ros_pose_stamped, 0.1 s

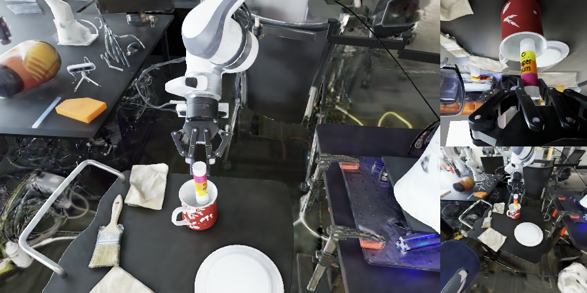R 498 -15 170, -5 75 -65, -100 -5 2, 30. Camera 396 461 669, 9 -74 -66, -99 -12 0
pose: {position: {x: 0.4979, y: -0.0146, z: 0.1702}, orientation: {x: -0.657, y: 0.629, z: 0.307, w: 0.280}}
gripper: {position: 0.0295}

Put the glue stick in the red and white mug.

pose: {position: {x: 0.5058, y: -0.0156, z: 0.1366}, orientation: {x: -0.663, y: 0.630, z: 0.294, w: 0.279}}
gripper: {position: 0.0003}
